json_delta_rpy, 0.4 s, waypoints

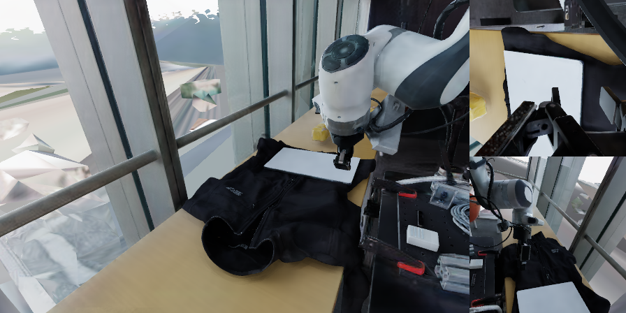R 433 -54 126, 1 -59 -81, -2 81 -59, 46. Camera 338 575 418, 55 -72 -41, -81 -57 -9

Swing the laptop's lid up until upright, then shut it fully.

{"arm": {"position": {"x": 70.8, "y": -22.5, "z": -29.5}, "rotation": {"roll": -9.1, "pitch": -0.4, "yaw": 0.6}, "grip": 0.46}}
